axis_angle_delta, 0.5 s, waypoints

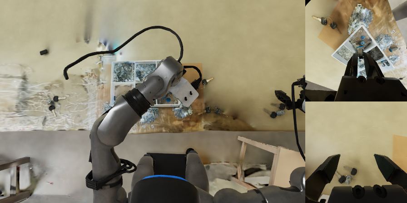R 327 -387 58, 63 12 -77, 19 -98 0, 80. L 326 2 96, 4 3 -100, -74 67 -1, 13. Camera 150 6 701, 21 6 -97, 1 -100 -6

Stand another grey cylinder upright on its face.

left position: -0.4 -6.8 0.3; rotation: 0.28 -0.43 -0.86 28.3; gripper: 0.0
